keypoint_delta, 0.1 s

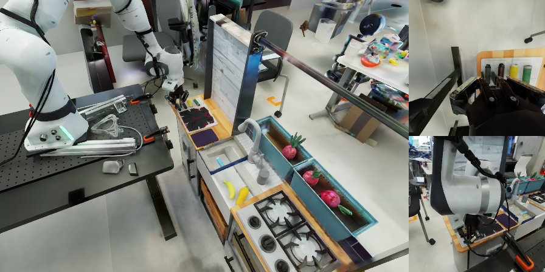R -154 791 960, -2 100 5, 92 0 39, 24. Camera 811, 0 74 68, 100 0 0

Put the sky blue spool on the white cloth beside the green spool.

R497473496495500499503500503
